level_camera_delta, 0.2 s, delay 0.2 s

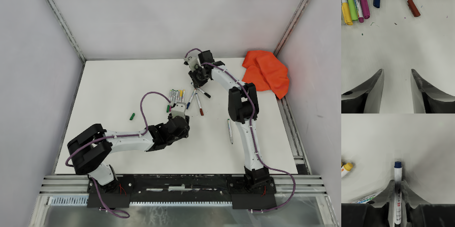R 109 931 706, -40 82 40, 72 1 70, 9. L 33 866 418, 40 55 74, 92 -22 -33, 34. Camera 949, -3 87 49, 100 3 0

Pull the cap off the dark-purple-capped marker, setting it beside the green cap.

R498442468499516506491 L500500500500500500501
